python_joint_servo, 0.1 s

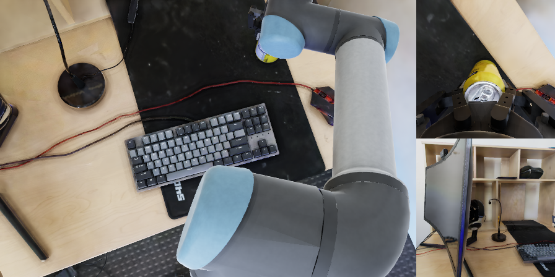R joints -216 -49 76 -115 -90 6, 658 -309 92, -4 3 -100, -67 -75 0, 57. Camera 335 -13 966, 17 -7 -98, -37 -93 0
arm.servo_j([-3.766, -0.859, 1.334, -2.000, -1.569, 0.104])
arm.gripper.move(0.057)

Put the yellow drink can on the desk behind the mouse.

arm.servo_j([-3.767, -0.856, 1.337, -2.002, -1.571, 0.103])
